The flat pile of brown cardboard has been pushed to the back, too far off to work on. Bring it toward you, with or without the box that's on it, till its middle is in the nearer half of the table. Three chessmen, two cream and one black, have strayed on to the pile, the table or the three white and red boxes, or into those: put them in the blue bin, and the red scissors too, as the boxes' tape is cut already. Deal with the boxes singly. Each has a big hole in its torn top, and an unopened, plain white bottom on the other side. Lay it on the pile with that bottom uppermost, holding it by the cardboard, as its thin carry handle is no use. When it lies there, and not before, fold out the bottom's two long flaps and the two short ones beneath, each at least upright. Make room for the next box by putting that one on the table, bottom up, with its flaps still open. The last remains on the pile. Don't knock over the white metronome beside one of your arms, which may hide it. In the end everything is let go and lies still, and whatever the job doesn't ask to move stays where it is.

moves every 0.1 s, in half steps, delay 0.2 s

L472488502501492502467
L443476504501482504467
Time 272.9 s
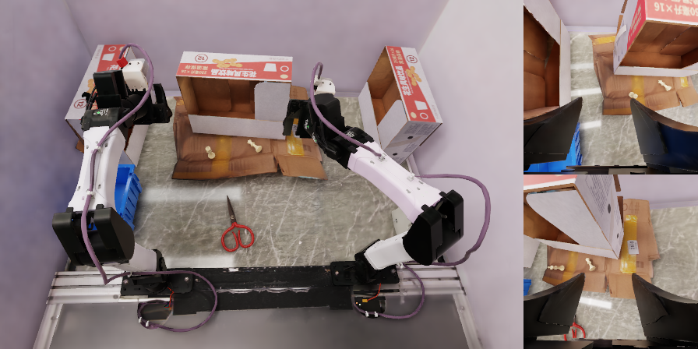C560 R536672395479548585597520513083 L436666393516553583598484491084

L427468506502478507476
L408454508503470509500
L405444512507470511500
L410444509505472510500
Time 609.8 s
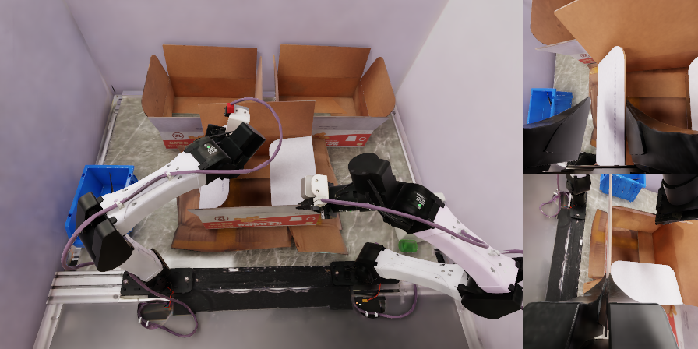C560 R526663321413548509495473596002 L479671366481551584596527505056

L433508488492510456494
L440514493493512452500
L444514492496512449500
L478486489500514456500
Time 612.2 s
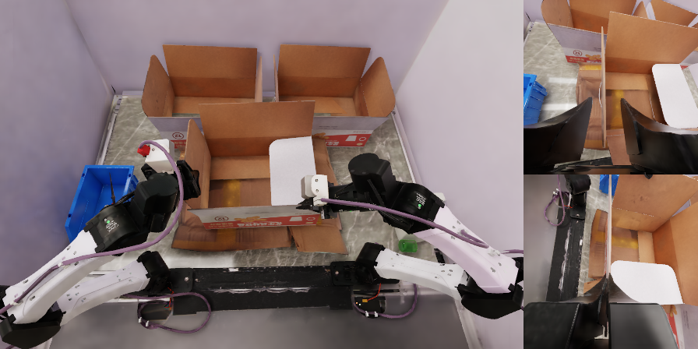C560 R526664321413548510496473596002 L464664343509527596597477497051

L491512503501492504460
L491512503501494504461
L489512503499494504488
L489512503499494504495
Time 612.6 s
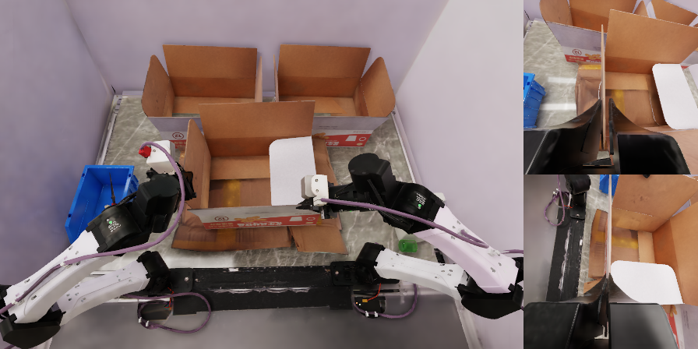C560 R526664321413548510496473596002 L464664343509527596597476498009

L498510501
L502510501
L502510501
L500510500
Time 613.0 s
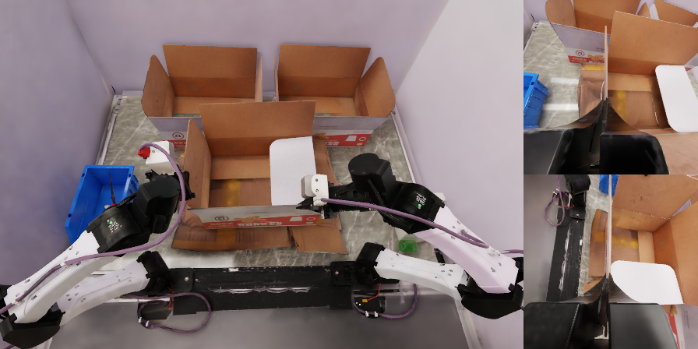C560 R527664321413548510496473596002 L463665343506526596597477500002

L500508500
L501508498
L501508498
L501508498
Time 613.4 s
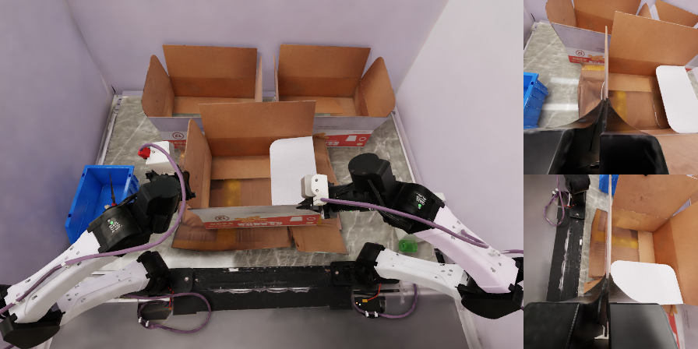C560 R527664321413549510496473596002 L463665343506526596597477500002

L501506498
L501506498
L501506498
L498504499
L498504499
L498504499
L501504498
L500504500
L500504500
L498504499
L500504500
R500500500502500501529 L500504500
R500500500502500501529 L500504500
R500500500500500500525 L501504498
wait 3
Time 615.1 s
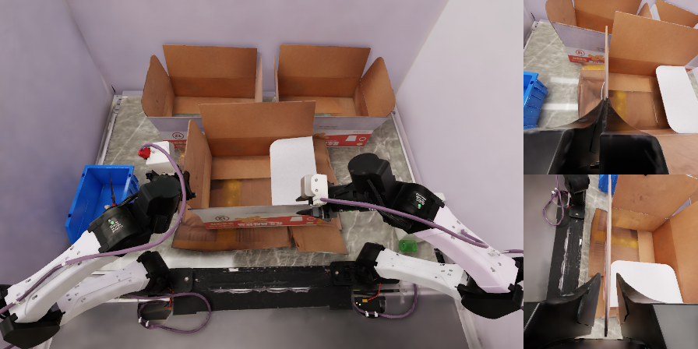C560 R527664321413549510496473596030 L463665343506526596597477501002

hold
R473460486
R447422474
R441406482502510501540
R449430510498526493540
R478482548498548487540
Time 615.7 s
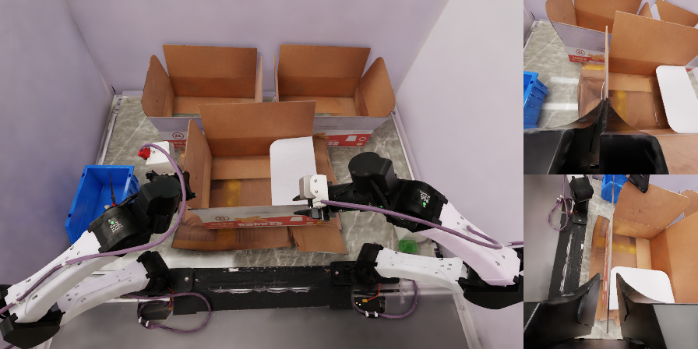C560 R522655317411546507492470595035 L463665343506527596597477501002

R496504570499560483516
R507510575500564485511
R508508579501566488500
R505512581503566488500
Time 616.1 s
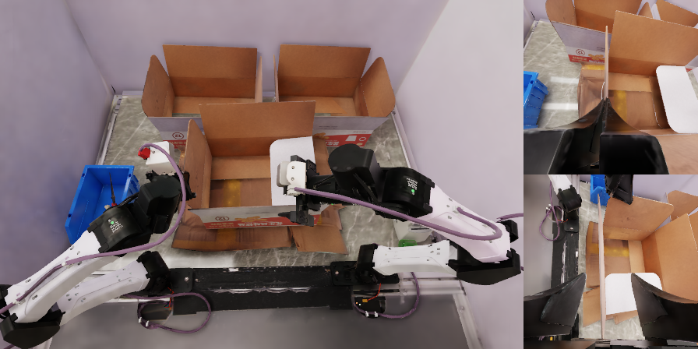C560 R515649322416550521506469595081 L463665343506527596597477501002

R506516579503566488500
R508520578505566489500
R508520578505566489500
R511524576507566490500
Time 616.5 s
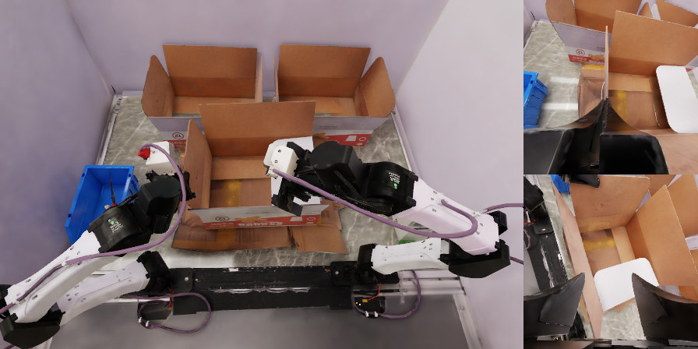C560 R515651333428554544530466589083 L463665343506527596597477501002

R510522574509566492500
R513526570509566492500
R513526569511566493500
R512526566511566493500
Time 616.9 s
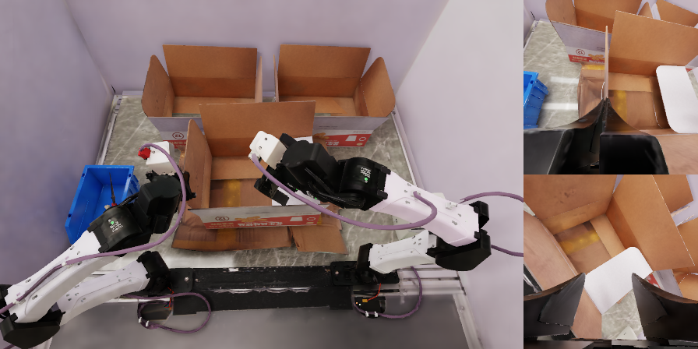C560 R515656344447557563550461577083 L463665343506527596597477501002

R517530563511568491500
R519532562513568491500
R522534559514568489500
R527536558514568489500
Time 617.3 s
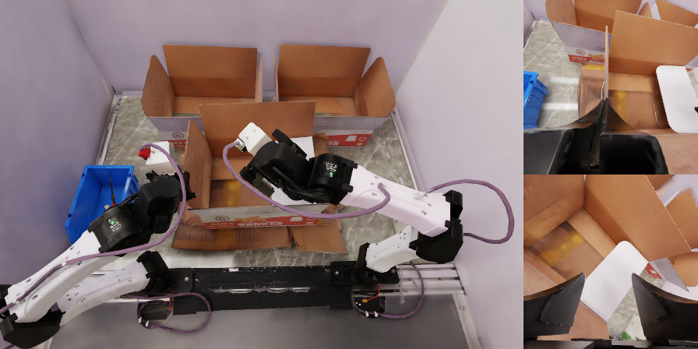C560 R513661352469556576566455560083 L463665343506527596597477501002

R529534558515570490500
R533536558516570488500
R534536554517570486500
R537538551517568486500
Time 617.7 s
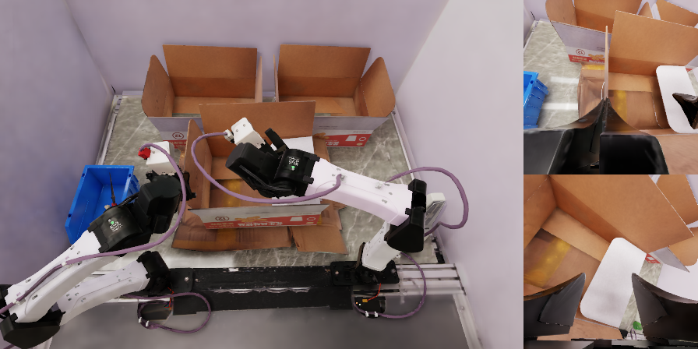C560 R513668360494555584578450538083 L463665343506527596597477501002

R543538546517568484500
R559548534513554483500
R568554524511538483500
R580562513508524481500
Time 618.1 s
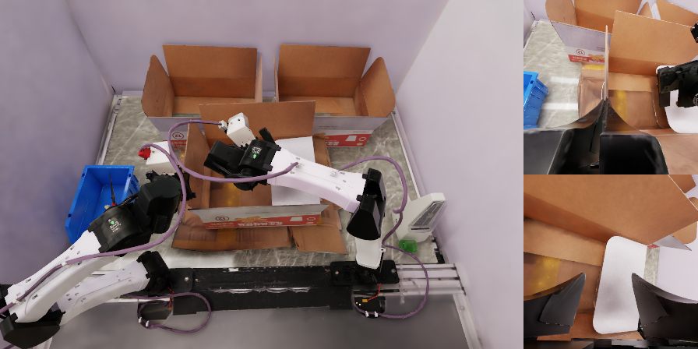C560 R512676367520552583584447513083 L463665343506527596597477501002

R578566511507516483500
R576546512509512490500
R573518513511510499500
R573474513513508504500
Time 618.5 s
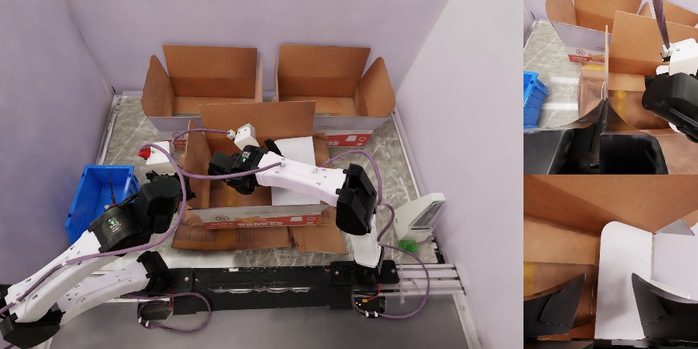C560 R521691368535551579578438505083 L463665343506527596597477501002

R574446511513504504500
R565408507512502503500
R556384500510500503500
R566372496506502508487
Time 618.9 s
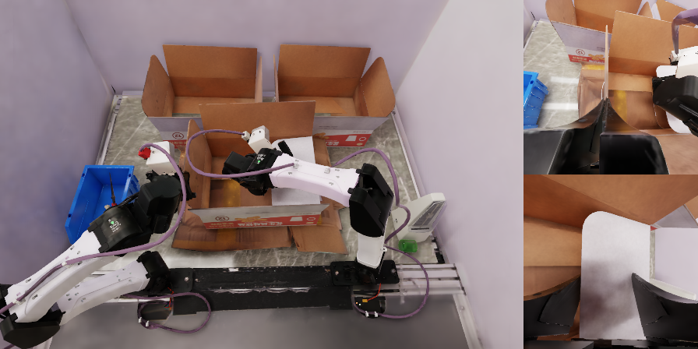C560 R529691369535551579581441501083 L463665343506527596597477501002

R581368495502502513487
R598384491499502525475
R605402489495500530484
R598432487493498538489
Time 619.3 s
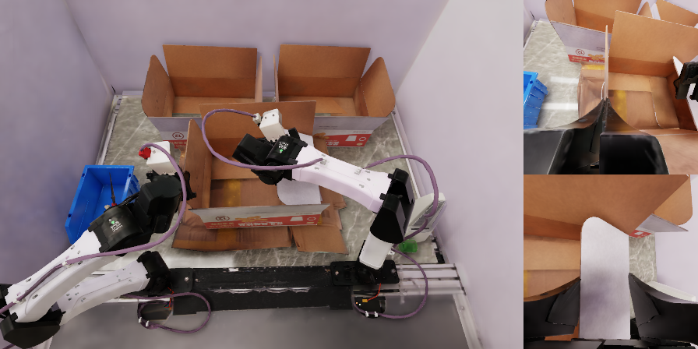C560 R533675370528551581588453499069 L463665344506527596597477501002

R584460489493494539500
R551492490492494527500
R537502494492492527495
R528508498493492525495
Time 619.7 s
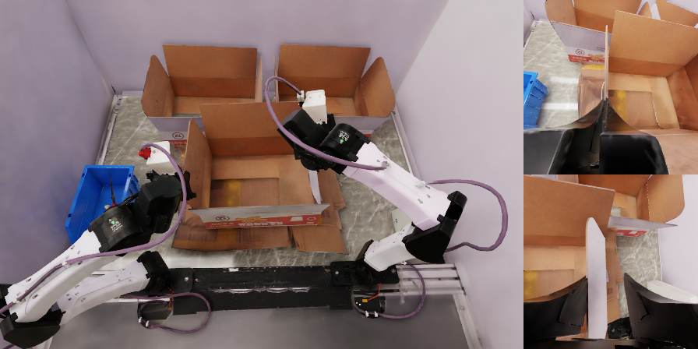C560 R548661369518556581596474497056 L463665344506527596597477501002

R532512497494492527495
R530504498496494520500
R520500495498494520500
R513502498499494516500
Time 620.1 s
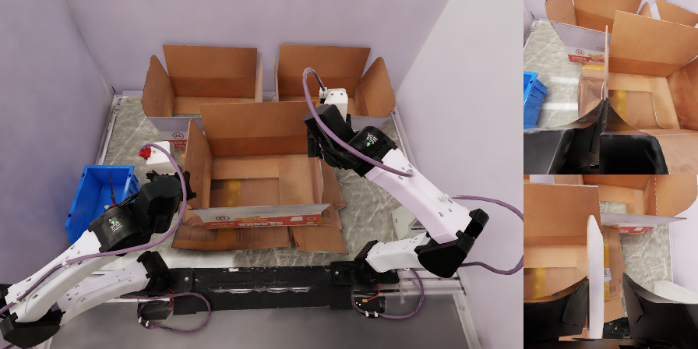C560 R553661369509560579599487499051 L463665344506527596597477501002

R517510499497496516500
R520510497498496514500
R520506497498496514500
R520504497498496514500
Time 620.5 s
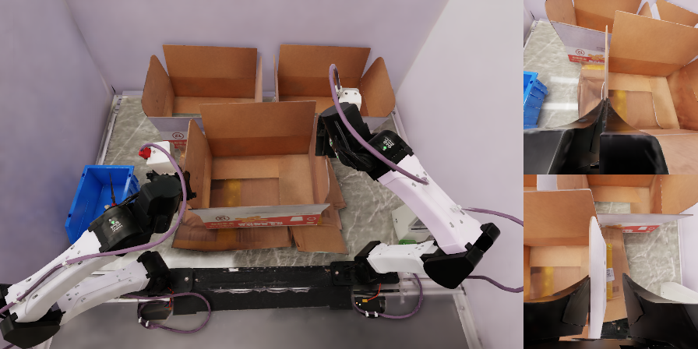C560 R556661369502561579600497500051 L463665344506527596597477501002

R517506499499496512500
R511508499500496508500
R505508497
R501508498
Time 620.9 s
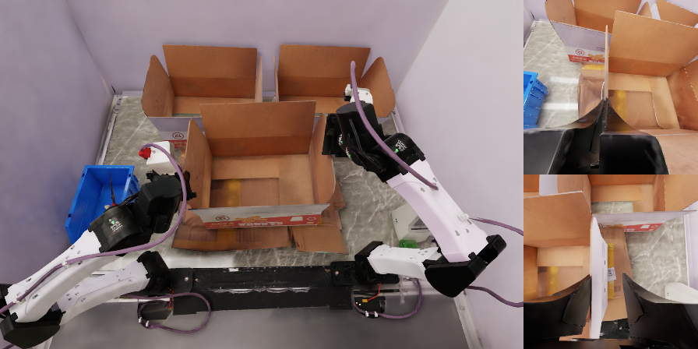C560 R559660369497561579600505500051 L463665344506527596597477501002

R502508499
R504508499
R504508499
R504506499
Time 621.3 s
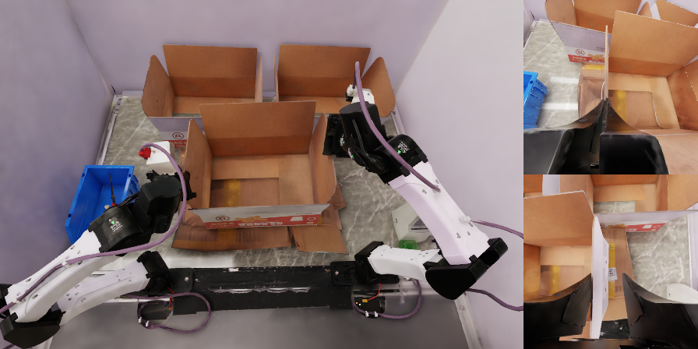C560 R558661369495561579600506502051 L463665344506527596597477501002

hold
hold
hold
hold
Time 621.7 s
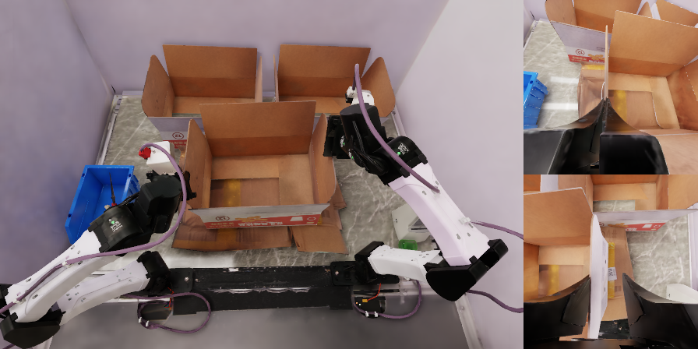C560 R559661369495561579600506502051 L463665344506527596597477501002

hold
R499472498 L498500499500500500517
R494442492 L498500499500500500517
R493422489 L499498502502500501515
R491412487 L507480506507498492500
R493424481493502494500 L508474509510498488500
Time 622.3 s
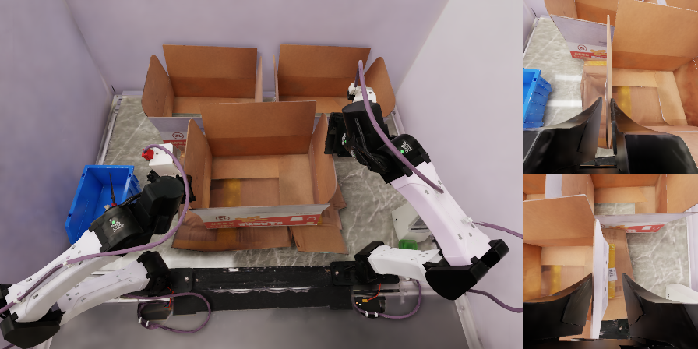C560 R558656369494559580600507503051 L462669342505531595598482500017

R498436479490504493500 L508474509510498488500
R504466480490506493500 L501450519510498488500
R509496482488506492500 L495434526507498490500
R511516484488506492500 L492422529507498492500
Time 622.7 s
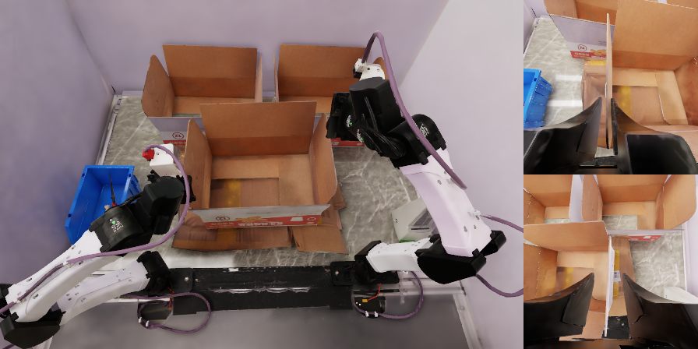C560 R555641369491557582599509505051 L463668342506531595598482500018

R507514490492506493500 L496430522506500493500
R504506493495506496500 L500442515506504495500
R502504494497506497500 L499452510503506497500
R501502496497504497500 L494450513504504495500
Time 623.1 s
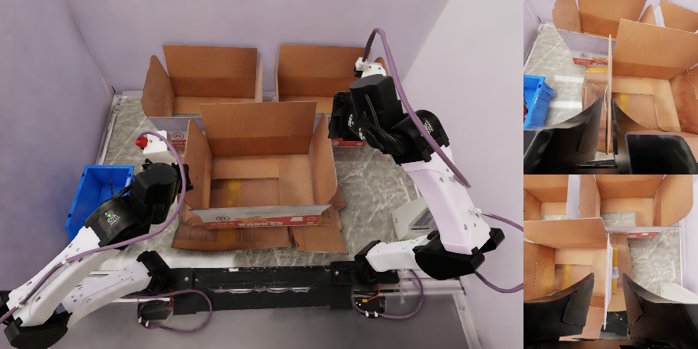C560 R557641367493560580600507504051 L461661346504529596598479502018

L495450511504504495500
L498458508
L499462504
L497464503
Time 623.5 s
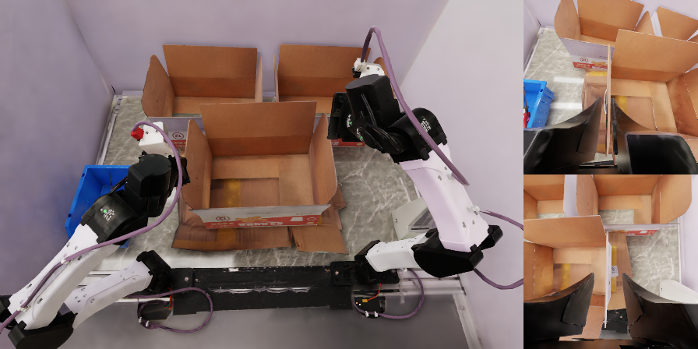C560 R557642366495561579600506502051 L460657348504528596598478502018

L494466505
L493468504
L496472501
L496478499
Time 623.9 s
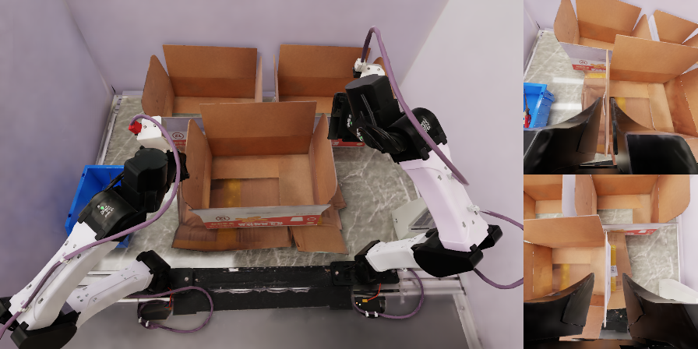C560 R557642366496561579600505502051 L460654350505528596598478501018

L499480498
L497480497
L497480497
L497480497
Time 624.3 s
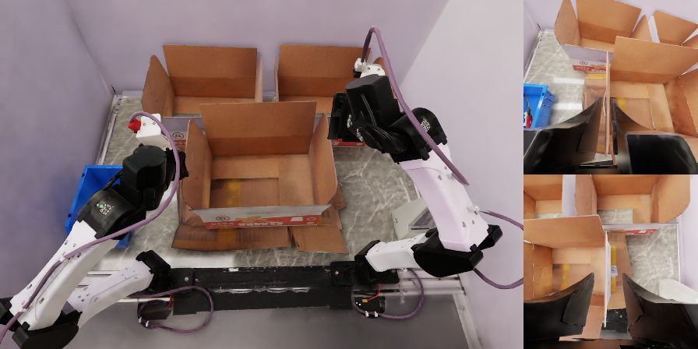C560 R557642366496561579600505502051 L460653350506528596598478501018

L497482497
L496490499
hold
hold
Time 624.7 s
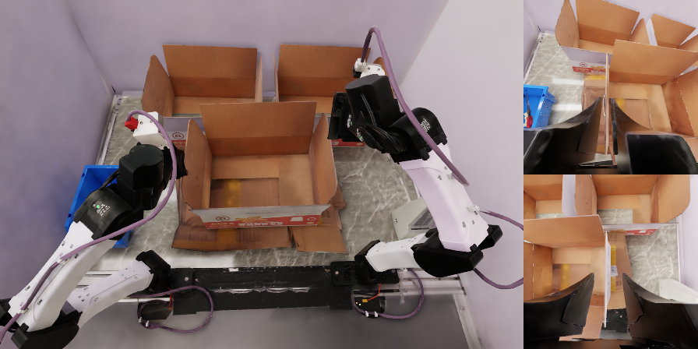C560 R557642366496561579600505502051 L460651350506527596597477500018

hold
hold
hold
hold
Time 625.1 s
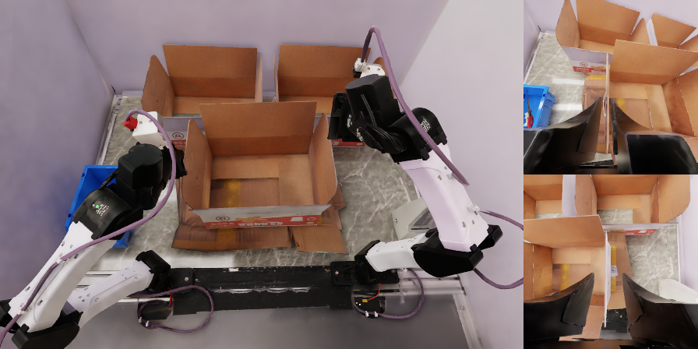C560 R557642366496561579600505502051 L460651350506528596597477500018

hold
hold
hold
hold
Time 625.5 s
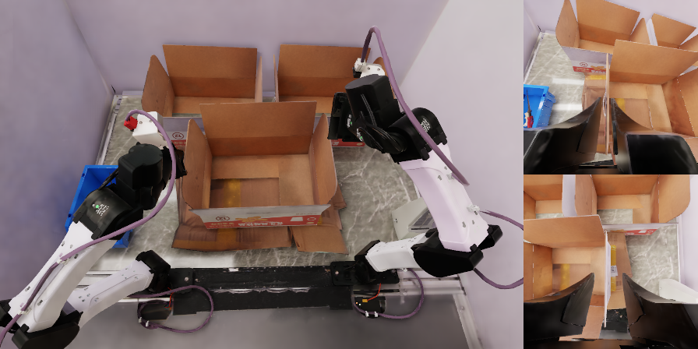C560 R557642366496561579600505502051 L460651350506528596597477500018

hold
hold
hold
hold
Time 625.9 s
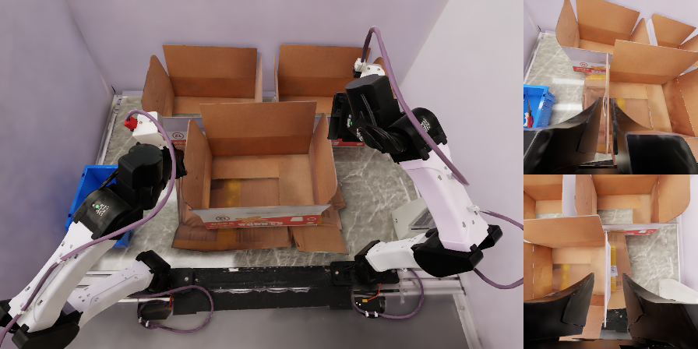C560 R557642366496561579600505502051 L460651350506528596597478500018

hold
hold
hold
hold
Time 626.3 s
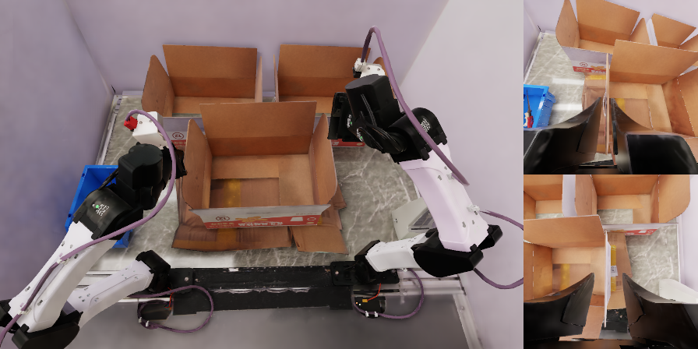C560 R557642366496561579600505502051 L460651350506528596597477500018

done
